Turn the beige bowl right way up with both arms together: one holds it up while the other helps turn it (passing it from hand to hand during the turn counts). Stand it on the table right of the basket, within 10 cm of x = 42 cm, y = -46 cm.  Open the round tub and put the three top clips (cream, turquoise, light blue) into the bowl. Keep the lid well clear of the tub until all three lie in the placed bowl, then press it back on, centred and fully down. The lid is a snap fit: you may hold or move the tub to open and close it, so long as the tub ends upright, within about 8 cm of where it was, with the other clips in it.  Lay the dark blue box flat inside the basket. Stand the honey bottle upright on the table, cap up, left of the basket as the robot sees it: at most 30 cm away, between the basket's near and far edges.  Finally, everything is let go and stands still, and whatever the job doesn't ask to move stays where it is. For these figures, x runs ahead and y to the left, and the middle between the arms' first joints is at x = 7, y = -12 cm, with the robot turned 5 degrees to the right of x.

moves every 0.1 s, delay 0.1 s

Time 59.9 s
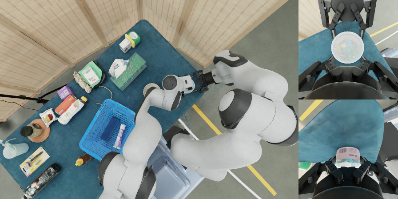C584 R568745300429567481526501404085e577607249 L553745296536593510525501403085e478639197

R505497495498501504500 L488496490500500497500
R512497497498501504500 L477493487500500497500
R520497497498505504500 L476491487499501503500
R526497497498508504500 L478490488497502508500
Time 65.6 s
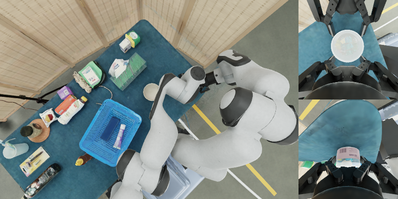C584 R569744300425564481524499403085e578608250 L552742296500600500523500403085e492652195

R490501498 L504500501
R488501498 L506501501
R485501498 L507501502
R482500497 L509501502
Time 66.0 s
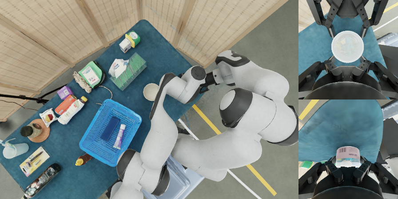C584 R568744300426564482524500403085e577607249 L552741296499600499524499403085e492653195

R479500496 L512501503
R476500495 L514501503
R476500495 L516501503
R475500494 L518501503502500497500
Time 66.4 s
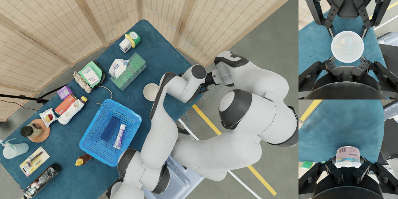C584 R567745300427566483523500403085e577606249 L551741296497600498524498403085e492656196

R476500494499499502500 L519501503503500497500
R476500494498498503500 L519501503503500497500
R476500494498498503500 L519501503503500497500
R476500494498498504500 L519501503503500496500
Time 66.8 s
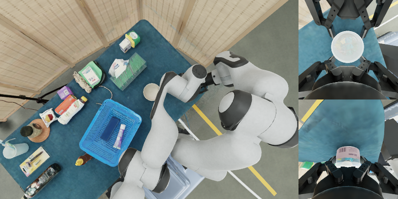C584 R566745300427567484522501403085e576606248 L551741296496600497524498403085e493657196

R477500494498498504500 L519501503503500496500
R477500494498498504500 L519501503503500496500
R477500494498498504500 L519501503503500496500
R477500494498498504500 L519501503503500496500
R477500494498498504487 L519501503503500496490
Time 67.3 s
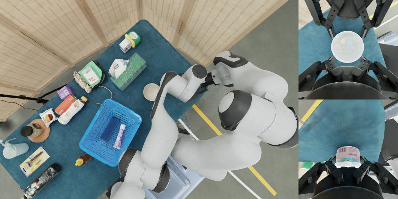C584 R566745300427567484522501403085e576606248 L551741296496600497524498403085e493657196

R477500494498498504487 L519501503503500496490
R477500494498498504487 L519501503503500496490
R476501493498498504491 L519502503503500496492
R476501493498498504491 L519502503503500496492
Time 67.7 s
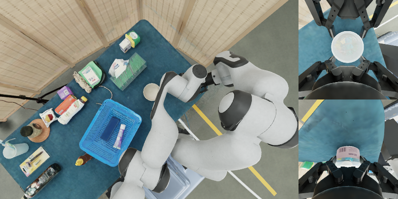C584 R567744300427567484522501403081e576606248 L551741296496600497524498403083e493657196

R476501493498498504491 L519502503503500496492
R476501493498498504490 L519502503503500496490
R476501493498498504490 L519502503503500496490
R476501493498498504490 L519502503503500496490
R476501493498498504490 L519502503503500496490
R476501493498498504490 L519502503503500496490
R476501493498498504490 L519502503503500496490
R476501493498498504490 L519502503503500496490
R476501493498498504490 L519502503503500496490
R476501493498498504490 L519502503503500496490
R476501493498498504490 L519502503503500496490
R476501493498498504490 L519502503503500496490
R476501493498498504490 L519502503503500496490
R476507493498498504490 L519502503503500496490
R475513493498498504490 L520502503503500496490
R474515493498498504490 L521502503504500496490
R474517493498498504490 L521501503506500497490
R474517493498498504490 L521500504507500497490
R474517493498498504490 L521499504509500497490
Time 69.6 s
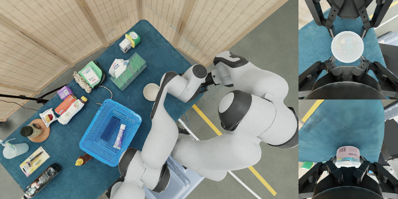C584 R567744300428567484522501403081e576606248 L551741296496600497524499403083e493657196

R474516493498498504490 L521498504511500497490
R474516493498498504490 L521497504512500498490
R475516493498498504490 L520496503513501498490
R476516493498498504490 L519496503513501498490
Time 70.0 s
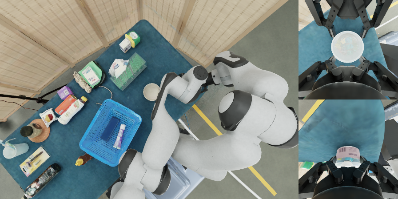C584 R567744300428567484522501403081e576606248 L551741296495600501524503403082e493653195

R479515494497498504490 L517496503513501498490
R481514494497498504490 L515495503513501498490
R484513495497498504490 L513495502513501498490
R487512496497498504490 L511496502512501498490
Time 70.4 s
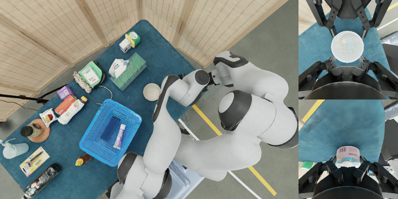C584 R567744300428567484522501402081e576606248 L551740296493600507524508403082e494648193

R489511496497498504514 L509496502511502498490
R491510497498498504500 L507496502511502498494
R493509497498498504500 L505497502509501498495
R495508497498497504500 L503498501507500498495
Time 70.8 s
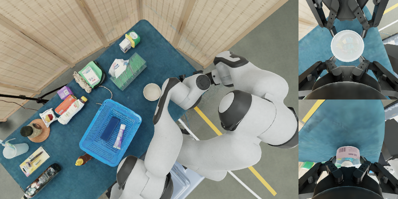C584 R567745300428567485522501402085e576606248 L551740296493599514523515404079e494643191

R494508497498497504500 L502498501505500498500
R494508497498497504500 L502499501505501498500
R494508497497497504500 L502499501505501498500
R494508497497497504500 L502499501504501499490
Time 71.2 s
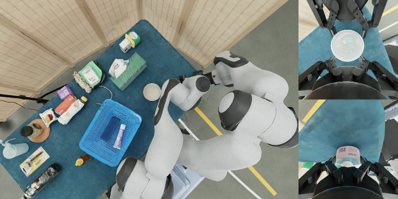C584 R567745300428567485522501402085e576606248 L552739296494599515524516404079e494642191

R494508497497497504500 L502499501504501499490
R494508496498497504500 L502499501504501499490
R495508496498497503500 L502499501504501499490
R495508496498497503500 L502499501503500499490
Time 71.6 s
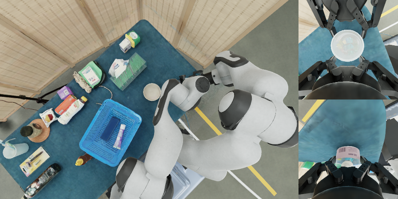C584 R566745301427567484522501402085e576606248 L551739296494599516523517404079e494641190

R495508496498497503500 L502499501503500499490
R495508496498497503500 L502499501503500499490
R497504496498497503500 L500499501503500499490
R500500497498497503500 L498499501503501499490
R500500497498497503500 L498499501503501499514
R500500497498497503500 L498499500503501499506
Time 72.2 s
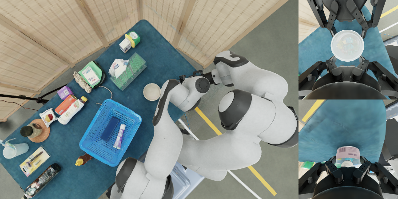C584 R567745301427567484522501402085e576606248 L551739297494598517524518404079e494640190

R500500497498497503500 L498499500502501499506
R500500497498498503500 L498499500
R501501497498498502500 L498498500
R501502497 L498498500
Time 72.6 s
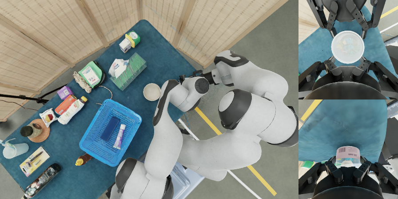C584 R566744300426565483522500402085e576607249 L552740297495598517523518405085e494640190

R501502497 L498498500
R501501497 L498498499
R502501497 L498499499
R502501498 L498499500
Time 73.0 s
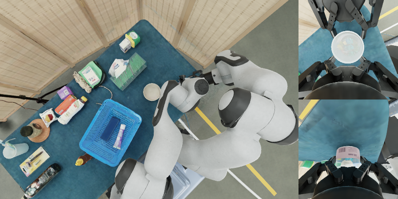C584 R566744300425564482523500403085e577608250 L551739297495598519523519405085e493639190

R512501501 L492497499
R521501504 L485495497
R531497507 L484487496495499499500
R537494511 L485478494489500498500
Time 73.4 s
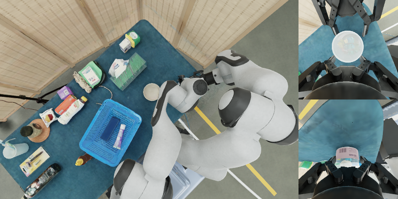C584 R570744299426564480525498403085e578608250 L549738297496598519524520405085e491637190

R535492514503500501460 L491472492483501496460
R531491516506500503460 L498469492480501495460
R523491514515495508460 L508474496484502494460
R518492513523490512460 L516482499489502495460
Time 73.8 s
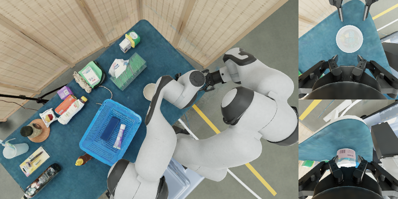C584 R578741301425563480528503404053e581609250 L543728296496600506526507404052e488635191

R515493512531486517464 L519495498493502496460
R513493513536484521473 L519506496494502496460
R511492516539483523485 L516511495494502496472
R510492519541484524500 L513511495494502497487
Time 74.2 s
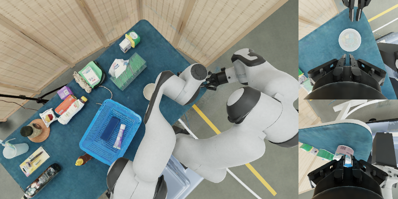C584 R582738300418554483542538418018e587613250 L545724297497600505526505403003e487636192

R509492521542484525500 L511509495495502497500
R508492521542484525500 L511506495495502497500
R508492521542484525500 L511503498496502497500
R509492521542483524500 L509499501
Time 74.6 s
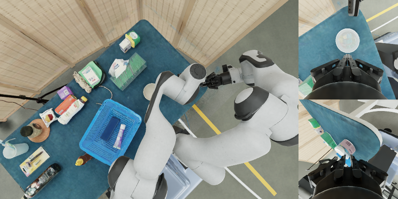C584 R584735300409538483541577451018e595620250 L547728294499600500525500403001e488639193

R510492519541483523500 L506495504
R511493517539483522500 L502494505
R510494517532487518500 L499495503
R509496516525491514500 L498497501
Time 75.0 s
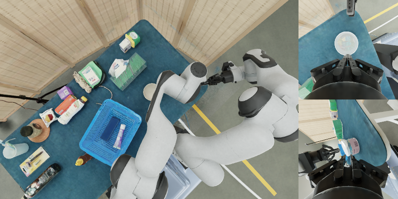C584 R586732301406524477527596490018e602628251 L549727295500600499524499403001e489641193

R507498515517496508500 L498500500
R505498513511499504500 L498501499
R504497512507501502500 L499501498
R503496511505501501500
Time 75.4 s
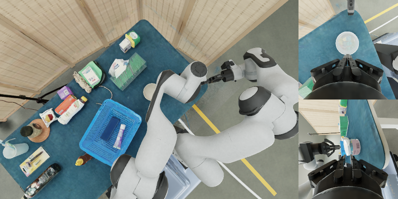C584 R587733303405520475521598501018e605633252 L548726296500600500524500403001e489641193

R503496510505501501500
R503496510505502501500
R503498509504502501500
R502500506
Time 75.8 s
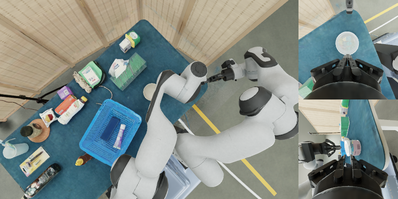C584 R587732304405520475520598503018e606633252 L548726296500600500524500403001e489641193

R501502504
R499503502
R498503502
R498502502
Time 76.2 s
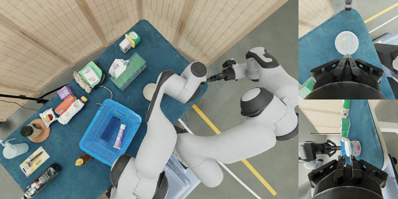C584 R588732305405520476519598505018e607634251 L548727295500600499524499403001e489641193

R499501502 L499498500
L499498500
L500498500
hold
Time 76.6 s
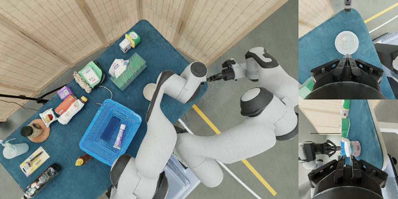C584 R588732305405520477520598505018e607634251 L548727295500600499524499403001e489641193

hold
hold
hold
hold
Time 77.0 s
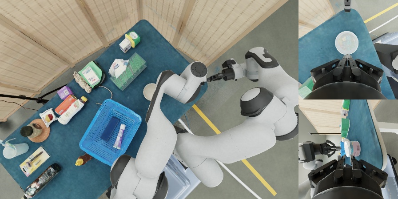C584 R588732305405520477520598505018e607634251 L548726295500600499524499403001e489641193

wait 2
R495499500 L501506502
R491500499 L502511503
R487500498 L503515504
R483501496 L503519505
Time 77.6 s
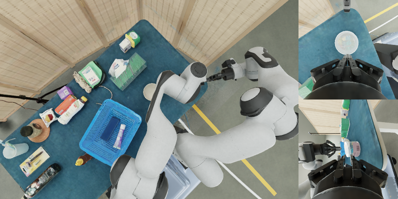C584 R587733306405521476520598505018e606634252 L548728295500600499524499403001e489641193

R481500495 L504520505
R480498495 L503520505
R481496495 L503519505
R481495495 L503517505
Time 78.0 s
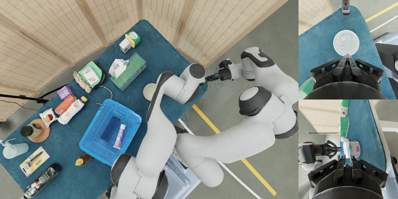C584 R583734305405521475520598504018e605633252 L548732295500600499524499403001e489643194

R486495496 L503513505
R490494497 L503509505
R493494498 L503506505
R495494498 L503504506
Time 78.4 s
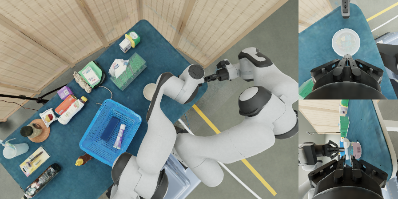C584 R581734304406521475520598504018e604632252 L548735295500600499524499403001e489644194

R495495498 L503504506
R496495498 L503503506
R498496498 L503503505
R499498499 L502502504
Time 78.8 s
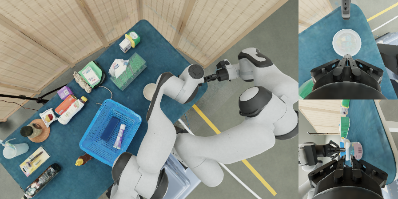C584 R579733304405521476520598505018e604630252 L548735296500600499524499403001e489645194

L501502501
L500502500
L499502498
L499502498
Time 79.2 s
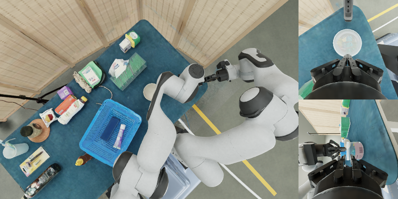C584 R579733304405521477520598505018e603629251 L549735297501600500524500403001e490646195

L499502498
L499502498
L499502498
R494501501 L499502498
R488501500 L499502498
R484501500 L499502498
R481501499 L499502498
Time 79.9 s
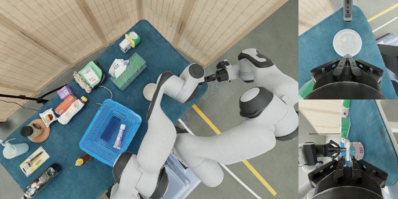C584 R577733304405520478519598505018e603629251 L549735297501600500524500403001e490646195

R484498498 L499502498
R487495497 L499502498
R490493497 L499502498
R491492497 L499502498
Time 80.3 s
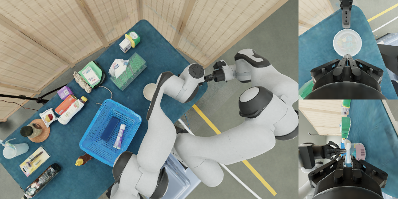C584 R574733304404519477519598505018e603629252 L549735297501600500524500403001e490646195

R491491497 L499502498
R490492497 L499502498
R490492497 L499502498
R489492497 L499502498
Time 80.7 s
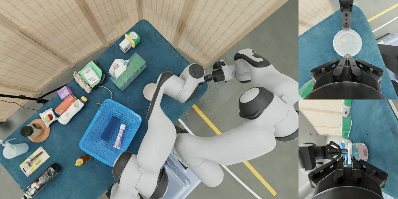C584 R572732303404519478519598505018e602627251 L549735297501600500524500403001e490646195

R492494498 L499502498
R494495498 L499502498
R495495499 L499502498
R495496499 L499502498
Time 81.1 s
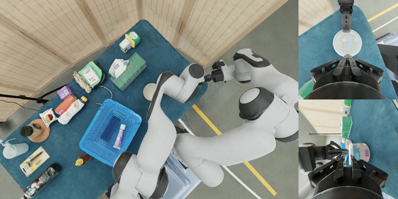C584 R571731303405520478519598505018e601625251 L549735297501600500524500403001e490646195

R496496499 L499502498
R496496499 L499502498
R496496499 L499502498
R497497499 L500502498
R498498500 L500502498
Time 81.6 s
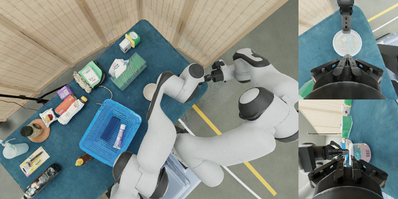C584 R570730303405520477520598505018e600624250 L549735297501600500524500403001e490646195

L500502498
L500503498
L500503498
L500503498
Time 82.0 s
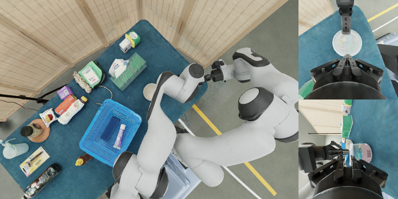C584 R569730303405521477520598505018e599623250 L549735297500600500524500403001e490646195

L500503498
L500503498
L500503498
L500503498
L500503498
L500503498
L500503498
L500503498
L500503498
R501501500500500500482 L500493498
R501501500500500500482 L500483498
R501501500500500500482 L496466498501500498534
L493451498502500494534
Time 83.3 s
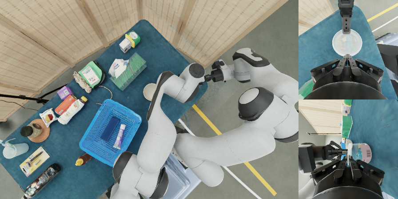C584 R570730303405522477521598505003e599623250 L549733297500600500524500403002e489644194

R499498500 L486432495503500488533
R498498500 L478417492504500482520
R498498500 L470408487504501479507
R498498500 L465406482504502478500
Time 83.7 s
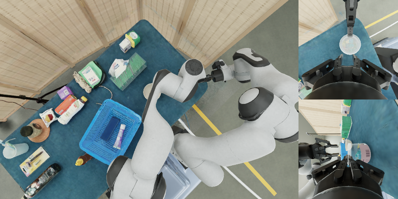C584 R570730303405521477521598505003e599623250 L547714300514599505526501403035e483633192

L469420478504503481500
L476436476504503485500
L486463477503502491500
L495483480502502495500
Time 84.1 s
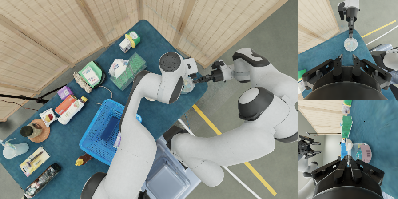C584 R569730302405521477520598505003e599623250 L538693299530595508526500403035e473618186

L501494483501502497500
L503497487501503497500
L501496489501503497500
L499493491502502498500
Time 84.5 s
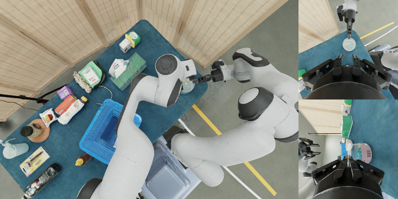C584 R569730302405521477520598505003e599623250 L539693297532595508525499403035e471614183

L497493491
L496496490
L497499491
L498503494
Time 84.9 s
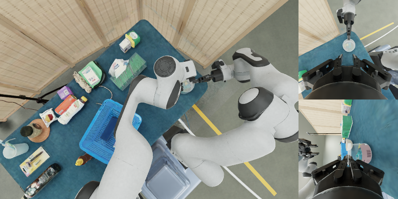C584 R569730302405521477520598505003e599623250 L538690295533594509524501403035e470612182

L500504498
L501504501
L502502503
L502501504
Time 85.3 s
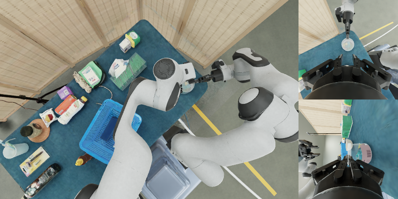C584 R569730302405521477520598505003e599623250 L538691294532594508524500403035e470611181

L502500504
L502500504
L502500504
L502500504
L502500503
L502501503
L502501503
L501501502
hold
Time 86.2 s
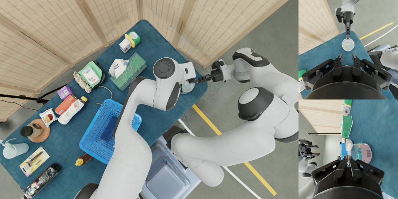C584 R569730303405521477520598505003e599623250 L538691295533594509524501403035e470612181

hold
hold
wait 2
R500490500 L500499498
R500480500 L501499499
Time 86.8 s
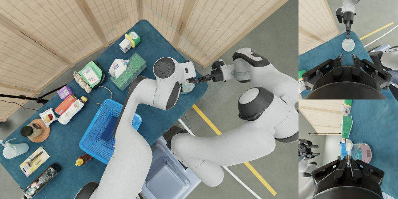C584 R569730303405520477520598505003e599623250 L539691295533594509524501403035e470612182

R499472499496501498497 L502498499
R498467499491503495497 L503498499
R495463497481508489497 L503498499
R492460495472511485497 L504498500
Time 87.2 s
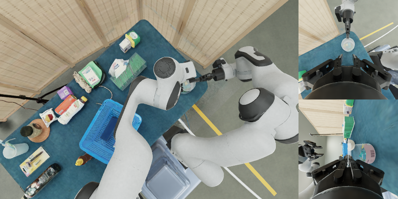C584 R570723304404519478520598497003e597620249 L539691295533594509524501403035e470612182

R488462491465514482497 L504498500
R485466488462515479497 L505498501
R483474486461516478497 L505498501
R483481487460517477497 L505499501
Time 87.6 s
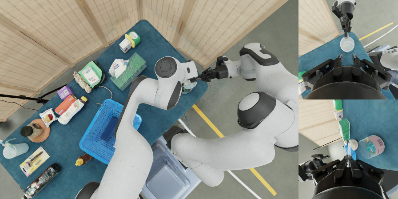C584 R568713304405525481531585458003e591611244 L541690295534594509523501403035e470612182

R483487488460518476497 L504499501
R484490488460518477497 L504499502
R485491489461518477497 L503499502
R485492489461518477497 L503500502
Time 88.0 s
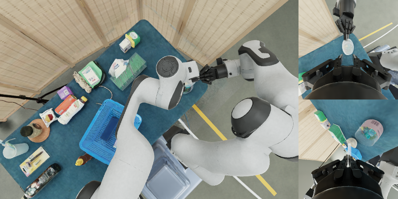C584 R563709303409536481536552423003e582603240 L542689296534594509523501403035e471613182

R486493490463517478497 L502500501
R487493489465516479497 L502501501
R491495489472513482497 L503508501
R494497488479510484497 L505515502
